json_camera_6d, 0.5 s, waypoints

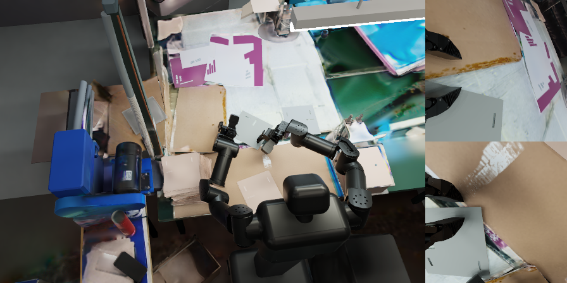R 282 8 1925, -30 28 91, -79 -61 -7, 29. L 83 -96 1973, 0 -38 92, 95 29 12, 51. Camera 1715, 0 -48 -88
{"right": {"position": [0.282, 0.008, 1.925], "rotation": [-0.535, 0.743, -0.403, -0.791, -0.608, -0.070], "gripper": 0.029}, "left": {"position": [0.083, -0.096, 1.973], "rotation": [0.318, -0.876, -0.362, 0.948, 0.293, 0.124], "gripper": 0.051}}

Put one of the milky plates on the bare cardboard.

{"right": {"position": [0.276, 0.006, 1.926], "rotation": [-0.534, 0.743, -0.404, -0.793, -0.606, -0.065], "gripper": 0.028}, "left": {"position": [0.081, -0.087, 1.979], "rotation": [0.320, -0.883, -0.344, 0.947, 0.295, 0.124], "gripper": 0.050}}
